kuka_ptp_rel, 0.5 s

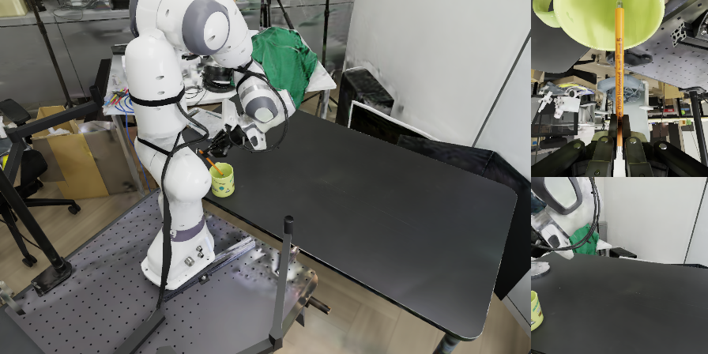R joints -17 1 15 -151 39 105 23, 252 141 181, -53 64 -56, -78 -63 2, 7. Camera -421 -566 978, 60 41 -69, 57 -82 0

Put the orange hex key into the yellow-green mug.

PTP_REL {A1 -0.24, A2 6.88, A3 -0.72, A4 2.33, A5 -1.00, A6 3.98, A7 -1.97}
GRIP(0.0)
